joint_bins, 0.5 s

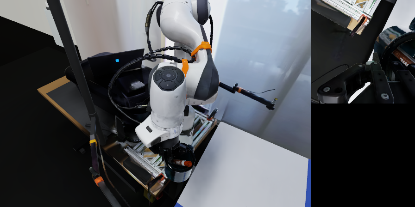R joints -49 -52 -19 -160 -15 109 4, -99 270 305, -1 -2 -100, -87 -49 2, 12. Camera -289 545 878, 47 -55 -69, -76 -65 0

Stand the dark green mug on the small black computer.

75 115 114 154 116 91 160 0
